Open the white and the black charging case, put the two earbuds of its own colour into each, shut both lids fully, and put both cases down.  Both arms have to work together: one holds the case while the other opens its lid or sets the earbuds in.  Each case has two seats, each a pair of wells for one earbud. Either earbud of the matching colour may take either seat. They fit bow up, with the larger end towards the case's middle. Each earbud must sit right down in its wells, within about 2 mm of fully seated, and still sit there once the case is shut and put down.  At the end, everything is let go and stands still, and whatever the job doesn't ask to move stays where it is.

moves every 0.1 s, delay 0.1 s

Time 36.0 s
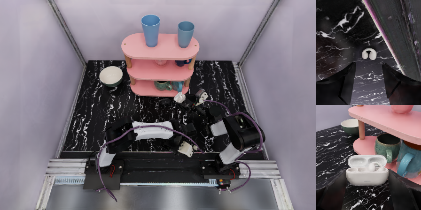C560 R532700378426487566566501575068 L515736322505600496449499414048

L499498501
L499498502
L499498502
L499498501
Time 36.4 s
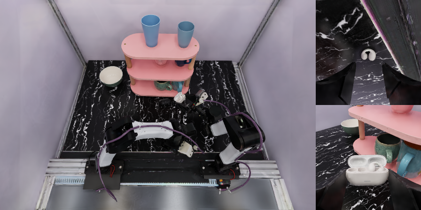C560 R532700378426487566566501575068 L515736323506600495449499414048

L499498501
L499498500
L500498500
L500498500
L499498500
L500498500
L500498501
L500498501
L500498501
hold
L501498501
L502503500501501500495
L503506500501501500495
L504509499
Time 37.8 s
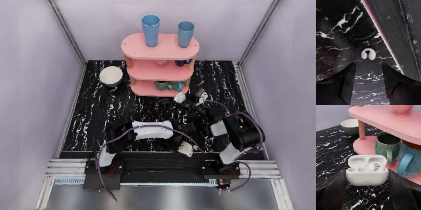C560 R532700378426487566566501575068 L515736323505600495449498414045

L504511499500502500500
L504514499
L504517499
L504519499
L502521498
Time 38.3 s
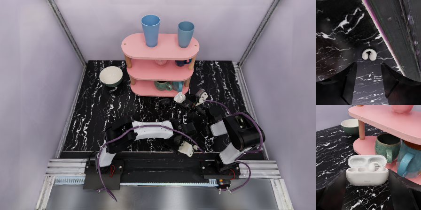C560 R532700378426487566566501575068 L516736323507600495449499414044

L501519498
L499517497
L498516497
L498516497
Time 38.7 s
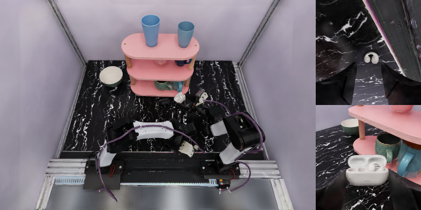C560 R532700378426487566566501575068 L517737323507600496449500414044

L497516497
L497514497
L498509497
L501503499
